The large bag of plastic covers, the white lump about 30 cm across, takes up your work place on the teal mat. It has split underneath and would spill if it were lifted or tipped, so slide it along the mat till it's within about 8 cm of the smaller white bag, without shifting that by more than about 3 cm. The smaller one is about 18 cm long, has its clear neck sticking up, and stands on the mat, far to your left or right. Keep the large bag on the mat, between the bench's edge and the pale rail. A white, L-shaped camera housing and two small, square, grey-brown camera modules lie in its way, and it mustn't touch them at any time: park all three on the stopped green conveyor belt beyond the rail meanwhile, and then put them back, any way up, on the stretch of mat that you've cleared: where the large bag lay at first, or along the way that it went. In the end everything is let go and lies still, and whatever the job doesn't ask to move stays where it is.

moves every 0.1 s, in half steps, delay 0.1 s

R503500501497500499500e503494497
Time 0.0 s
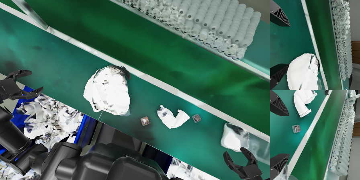C581 R644669196484558580598503517094e586668113 L393667285564557551564497423095e385673188

R507504508492498494500e514474485
R509508520485494488500e527448474
R509518531478490485500e537424468
R503532544473486484500e548406472
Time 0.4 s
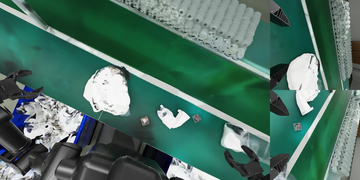C581 R646669199487564576598498519094e590661110 L393667285564557551564497423095e385673188

R492548554471482485500e554396485
R477568561473480489500e558394501
R462584560472480493500e557400518
R449598552474482499500e556414531
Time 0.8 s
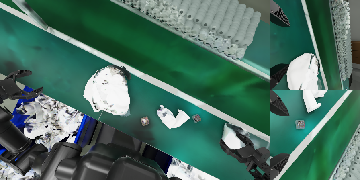C581 R644679212486578561594492532094e600642108 L393667285564557551564497423095e385673188

R441600544477484502500e549430542
R441596530480488503500e541448543
R448578516485490505500e530466536
R464550506491494503500e517482524
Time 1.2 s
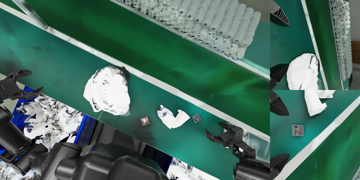C581 R633697221480585548591497542094e610628115 L393667285564557551564497423095e385673188

R487522500e507494508
R496506499
hold
hold
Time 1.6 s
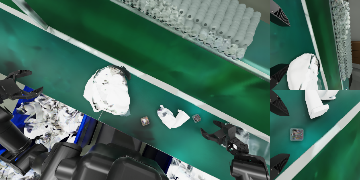C581 R630701221479587546590499543094e612626118 L393667285564557551564497423095e385673188

hold
R494520508
R491538516
R487554522
R485564524499498503500
R487554522499498503469
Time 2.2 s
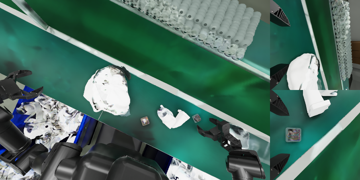C581 R627710225479586546590499544094e614627122 L393667285564557551564497423095e385673188

R493542515499500503469
R498520507500500500460
R502506499500502500460
R501500497500502500460
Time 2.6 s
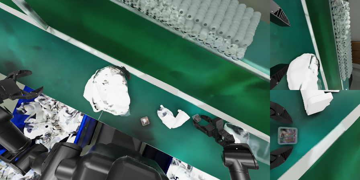C581 R626716228478586545590500544058e617627127 L393667285564557551564497423095e385673188

R501500497500500500467
R500500500500500500479
R500500500500500500483
R500500500500500500483
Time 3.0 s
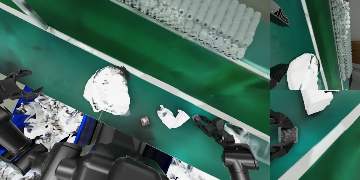C581 R626716228478586545590500544035e617627127 L393667285564557551564497423095e385673188

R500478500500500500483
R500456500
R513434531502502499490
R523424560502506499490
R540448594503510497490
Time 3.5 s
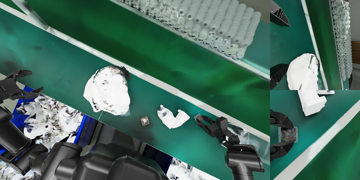C581 R627708231478587545591501542035e617626129 L393667285564557551564497423095e385673188

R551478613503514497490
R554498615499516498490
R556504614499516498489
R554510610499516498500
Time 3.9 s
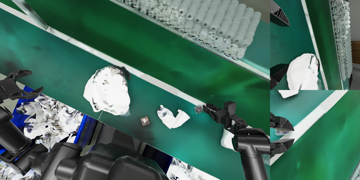C581 R636703254483586548594500533020e623622148 L393667285564557551564497423095e385673188

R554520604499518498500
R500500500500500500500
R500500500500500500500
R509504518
